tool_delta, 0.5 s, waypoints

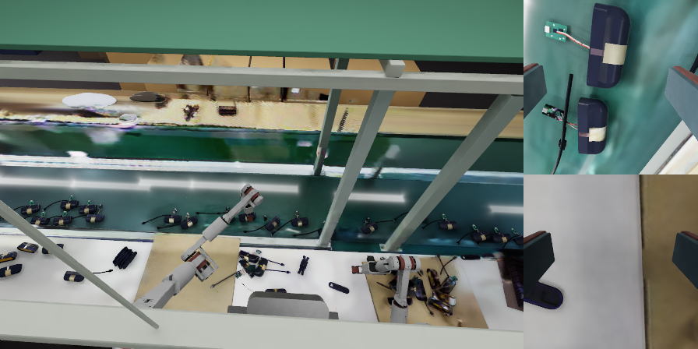R 459 1219 461, 1 96 27, 100 0 -4, 78. L -78 1222 779, -4 97 24, 31 24 -92, 78. Camera 1289, 0 76 65, 100 0 0

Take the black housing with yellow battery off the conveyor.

R500500500 L516495506504499512500
